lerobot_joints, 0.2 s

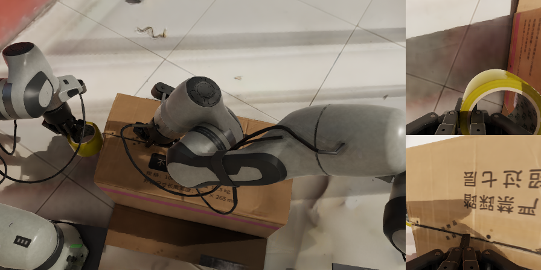R joints 42 26 23 -110 5 157 60, 299 215 290, 2 43 -90, -6 -90 -43, 0. L joints -7 -7 14 -159 -3 140 9, 318 474 190, -20 -10 -97, 1 -99 10, 15. Camera -38 15 1151, 40 6 -91, 15 -99 0
{"right_j1.pos": 41.7, "right_j2.pos": 25.6, "right_j3.pos": 23.5, "right_j4.pos": -109.8, "right_j5.pos": 4.9, "right_j6.pos": 157.2, "right_j7.pos": 59.9, "right_grip.pos": 0, "left_j1.pos": -7.4, "left_j2.pos": -7.4, "left_j3.pos": 14.3, "left_j4.pos": -159.4, "left_j5.pos": -3.0, "left_j6.pos": 139.7, "left_j7.pos": 8.8, "left_grip.pos": 17}

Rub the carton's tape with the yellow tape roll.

{"right_j1.pos": 41.9, "right_j2.pos": 26.0, "right_j3.pos": 23.2, "right_j4.pos": -110.1, "right_j5.pos": 4.6, "right_j6.pos": 157.5, "right_j7.pos": 60.1, "right_grip.pos": 0, "left_j1.pos": -7.6, "left_j2.pos": -7.6, "left_j3.pos": 14.0, "left_j4.pos": -159.3, "left_j5.pos": -2.8, "left_j6.pos": 139.2, "left_j7.pos": 8.3, "left_grip.pos": 1}
